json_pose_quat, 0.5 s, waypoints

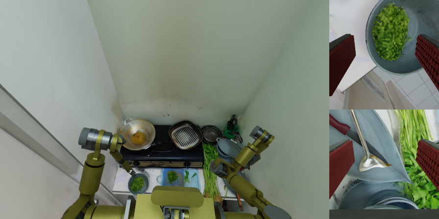R 375 -451 233, -10 24 -97, 26 94 20, 61. L 326 301 157, -10 -22 -97, -56 -79 24, 60. Camera -69 28 1361, 65 4 -76, 5 -100 0
{"right": {"position": [0.375, -0.451, 0.233], "rotation": [0.067, -0.125, -0.984, -0.111], "gripper": 0.061}, "left": {"position": [0.326, 0.301, 0.157], "rotation": [0.122, 0.946, -0.299, -0.015], "gripper": 0.060}}

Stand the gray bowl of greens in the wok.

{"right": {"position": [0.376, -0.451, 0.233], "gripper": 0.062}, "left": {"position": [0.317, 0.313, 0.148], "rotation": [0.118, 0.958, -0.259, -0.030], "gripper": 0.062}}
